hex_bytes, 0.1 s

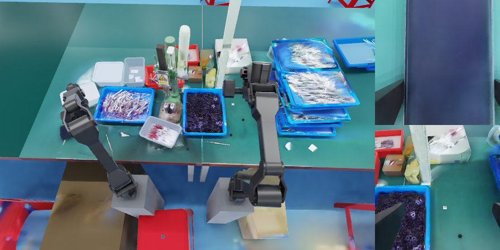R 221 648 523, 3 64 77, 100 0 -3, 86. L -522 926 492, -35 93 -13, -34 0 94, 79. Camera 941, 0 88 47, 100 0 0

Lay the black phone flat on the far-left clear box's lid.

80080080080080080000082180379A800800800356
